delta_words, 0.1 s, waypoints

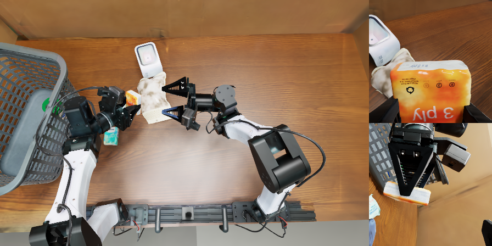R -61 675 291, -100 -7 3, 7 -91 40, 97. L -175 703 296, 57 43 70, 81 -21 -54, 44. Camera 902, 0 95 31, 100 0 0

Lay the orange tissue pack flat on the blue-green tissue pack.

R right 31 down 30 near 29 tipnear 20 tipright 3 open 1 L left 41 down 24 near 7 tipnear 11 ccw 11 tipleft 10 close 4
